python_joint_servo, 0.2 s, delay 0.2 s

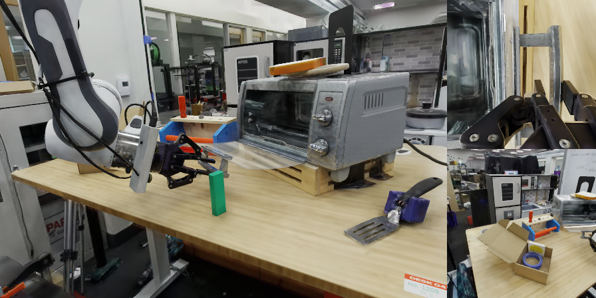R joints 7 15 5 -151 -121 117 72, 505 -68 60, 69 -63 -36, -31 19 -93, 24. Camera -25 -445 296, 81 51 -29, 51 -86 -7
arm.servo_j([0.121, 0.260, 0.080, -2.631, -2.113, 2.046, 1.256])
arm.gripper.move(0.024)

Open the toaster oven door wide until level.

arm.servo_j([0.125, 0.288, 0.080, -2.609, -2.153, 2.022, 1.282])
